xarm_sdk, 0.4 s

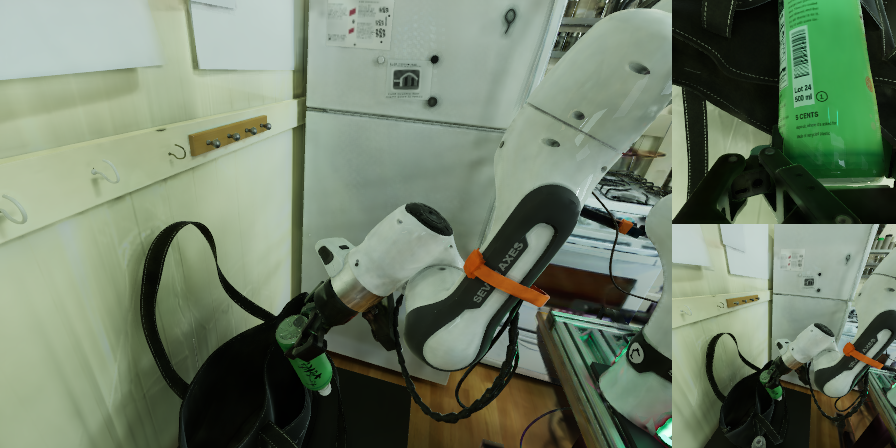R 638 128 415, 56 1 -83, -20 97 -13, 64. Camera 473 540 879, 22 -87 -45, -96 -27 7
arm.set_servo_cartesian([637.9, 127.8, 415.0, -171.3, 33.0, -163.3])
arm.set_gripper_position(611)

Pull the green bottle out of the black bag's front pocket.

arm.set_servo_cartesian([570.2, 107.2, 371.2, -167.3, 20.9, -152.4])
arm.set_gripper_position(222)
